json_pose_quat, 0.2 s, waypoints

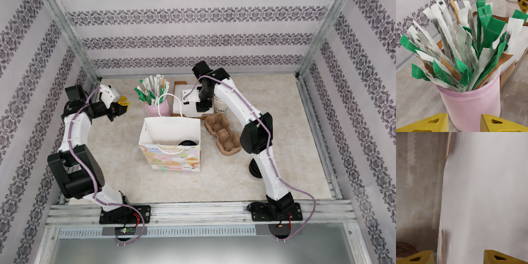R 445 -3 135, 21 28 -94, 97 8 25, 31. L 400 295 227, 59 -71 -38, -80 -58 -16, 21. Camera -161 0 948, 50 1 -87, -1 -100 -1
{"right": {"position": [0.445, -0.003, 0.135], "rotation": [0.013, -0.653, -0.736, -0.179], "gripper": 0.031}, "left": {"position": [0.400, 0.295, 0.227], "rotation": [0.193, 0.718, -0.416, 0.524], "gripper": 0.021}}

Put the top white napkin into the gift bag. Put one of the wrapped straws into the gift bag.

{"right": {"position": [0.449, 0.011, 0.119], "rotation": [0.067, -0.681, -0.702, -0.194], "gripper": 0.030}}
